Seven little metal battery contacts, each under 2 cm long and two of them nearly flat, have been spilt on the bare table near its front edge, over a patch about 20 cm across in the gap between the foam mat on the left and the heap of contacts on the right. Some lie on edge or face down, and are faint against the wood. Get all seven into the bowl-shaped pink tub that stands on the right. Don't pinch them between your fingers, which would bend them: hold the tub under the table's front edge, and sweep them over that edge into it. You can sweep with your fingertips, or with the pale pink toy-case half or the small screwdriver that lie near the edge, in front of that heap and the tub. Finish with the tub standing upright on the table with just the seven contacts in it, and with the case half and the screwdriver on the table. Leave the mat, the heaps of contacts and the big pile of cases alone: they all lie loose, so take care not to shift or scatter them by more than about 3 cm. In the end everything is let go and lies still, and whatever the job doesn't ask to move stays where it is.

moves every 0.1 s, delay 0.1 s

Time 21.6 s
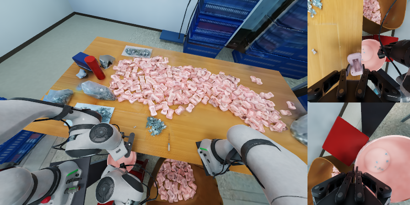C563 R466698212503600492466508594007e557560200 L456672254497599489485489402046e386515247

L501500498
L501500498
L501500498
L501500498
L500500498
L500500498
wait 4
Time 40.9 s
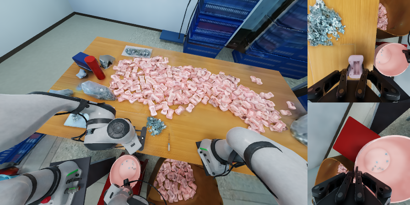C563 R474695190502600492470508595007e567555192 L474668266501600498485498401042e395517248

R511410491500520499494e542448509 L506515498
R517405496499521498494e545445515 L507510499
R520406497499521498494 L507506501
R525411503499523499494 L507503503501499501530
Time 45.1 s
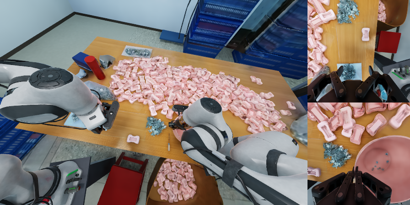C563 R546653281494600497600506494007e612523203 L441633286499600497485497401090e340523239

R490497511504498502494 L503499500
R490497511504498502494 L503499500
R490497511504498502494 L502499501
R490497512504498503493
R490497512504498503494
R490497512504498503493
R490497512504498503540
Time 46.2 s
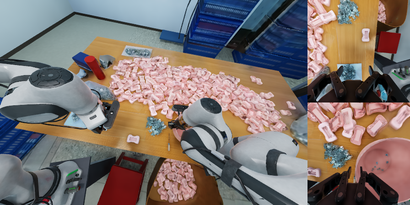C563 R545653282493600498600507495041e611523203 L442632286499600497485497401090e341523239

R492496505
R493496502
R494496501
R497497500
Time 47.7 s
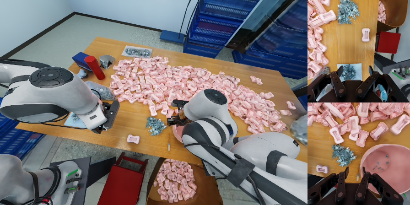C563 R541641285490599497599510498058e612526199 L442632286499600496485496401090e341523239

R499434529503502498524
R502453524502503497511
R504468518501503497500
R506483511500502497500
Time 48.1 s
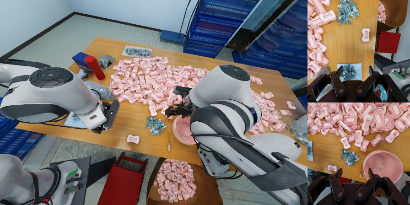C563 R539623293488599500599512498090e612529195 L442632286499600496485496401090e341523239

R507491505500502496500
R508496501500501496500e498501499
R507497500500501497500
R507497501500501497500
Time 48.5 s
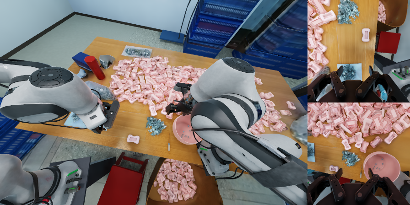C563 R539620295489599500599511497090e610529195 L442632286499600496485496401090e341523239

R507497501500501497500
R506497502500501497500
R504497501
R502497500
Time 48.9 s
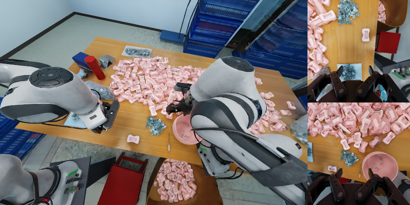C563 R540620295491600500600509498090e610529195 L442632286499600496485496401090e341523239

hold
hold
hold
hold
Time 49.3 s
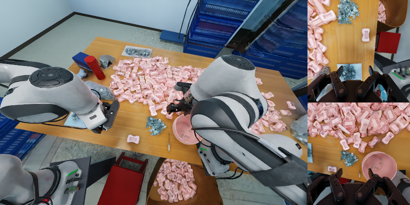C563 R540620295492600500600508497090e610529195 L442632286499600496485496401090e341523239

hold
hold
hold
hold
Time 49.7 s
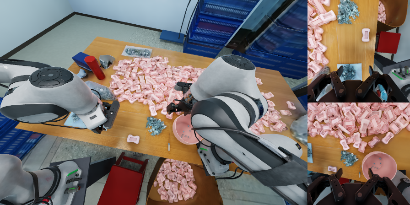C563 R540619295492600500600508496090e610529195 L442632286499600496485496401090e341523239

hold
hold
hold
hold
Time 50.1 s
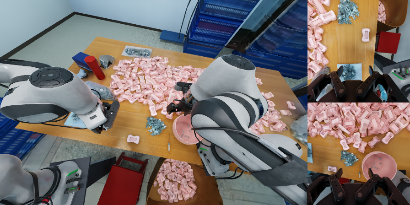C563 R540619295492600500600508496090e610529195 L442632286499600496485496401090e341523239

hold
hold
hold
hold
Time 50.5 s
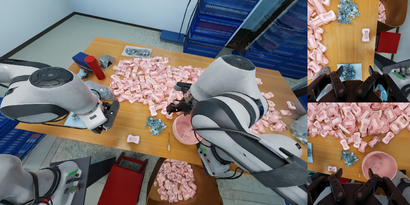C563 R540619295492600500600508497090e610529195 L442632286499600496485496401090e341523239

done
